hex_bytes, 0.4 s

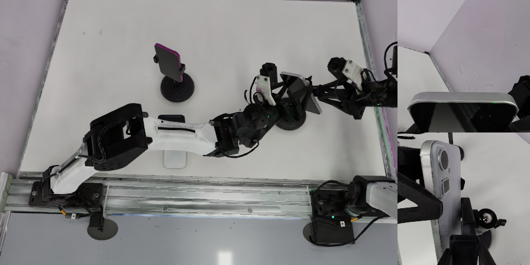R 309 657 366, -68 64 36, 47 1 88, 25. L 237 652 381, 72 -4 70, 53 -62 -58, 71. Camera 886, -1 93 37, 100 1 0

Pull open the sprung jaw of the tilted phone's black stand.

7B97F48E383B7DD83CD9D7E37BE7A36387DB8735D7
